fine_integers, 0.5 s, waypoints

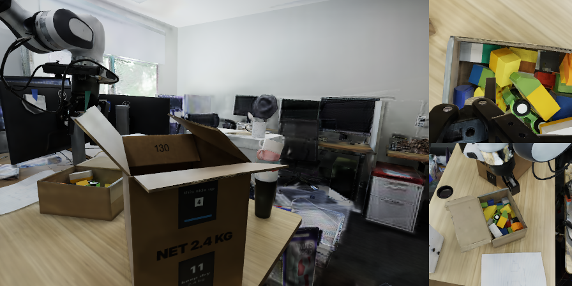R 444 110 256, -21 -15 -97, -58 81 0, 66. Camera 136 -593 382, 80 57 -20, 59 -81 5
44388,11011,25609,8866,-27514,1218,6625

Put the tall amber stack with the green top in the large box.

44671,14840,15561,17045,-25190,3128,6706
